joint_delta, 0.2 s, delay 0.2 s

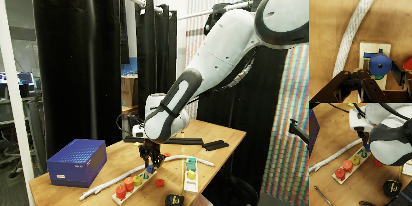R joints 9 21 0 -127 3 155 -92, 580 90 46, 10 1 -99, -98 -14 -10, 36. Camera 125 470 495, 72 -65 -24, -68 -74 -2

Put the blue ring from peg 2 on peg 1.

R496518501507502518494489
